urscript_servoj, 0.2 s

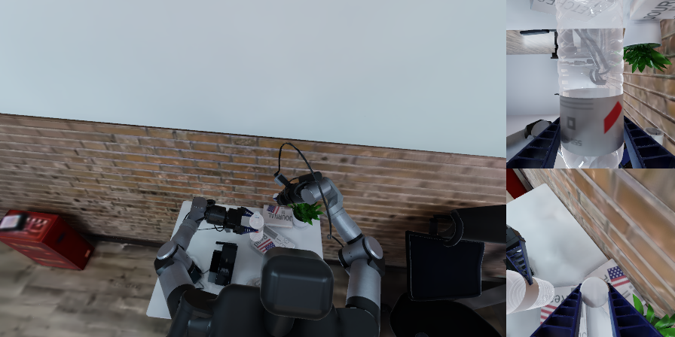R joints -77 -35 35 -71 -72 71 -103, 567 -7 288, 39 55 -74, 82 -58 0, 29. L joints -51 42 -33 -49 133 79 10, 453 75 216, 2 -95 -31, 100 2 0, 65. Camera -109 65 1265, 65 4 -76, 10 -100 3
servoj([-1.3389, -0.6150, 0.6183, -1.2440, -1.2585, 1.2442, -1.7910]) # right
rq_move(183) # right
servoj([-0.8887, 0.7354, -0.5771, -0.8492, 2.3269, 1.3740, 0.1671]) # left
rq_move(95) # left

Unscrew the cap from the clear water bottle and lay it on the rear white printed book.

servoj([-1.2443, -0.5694, 0.6947, -1.2915, -1.0498, 1.1292, -1.5348]) # right
rq_move(255) # right
rq_move(195) # left
